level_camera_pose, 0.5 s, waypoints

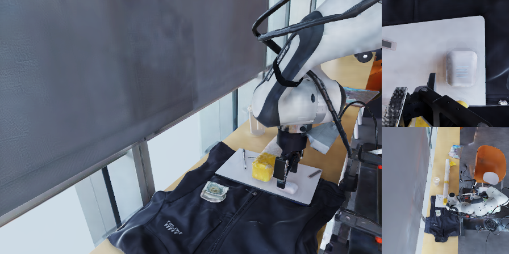R 246 453 589, 0 100 0, -65 -1 -76, 87. Camera 514, -3 41 91, 100 7 0
R561613397500600500435499424087

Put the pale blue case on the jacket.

R562618398500600500435500424087
